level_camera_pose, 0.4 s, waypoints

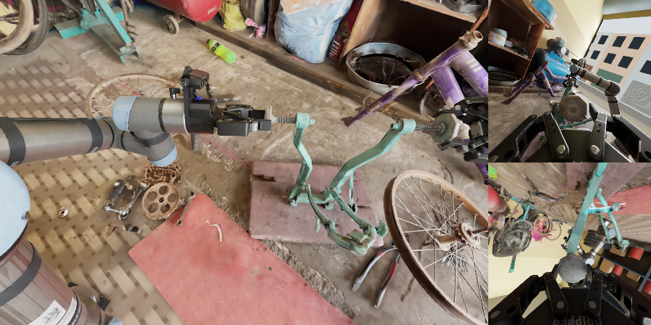R 410 345 322, -100 -1 7, -7 33 -94, 65. L 49 344 350, 100 0 -7, -6 -44 -89, 69. Camera 751, -1 82 57, 100 1 0
R602586331400499507493533406065 L512586337600500493494456411069

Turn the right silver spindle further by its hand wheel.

R602586331400500507494448415079 L512586337600501493499402480069
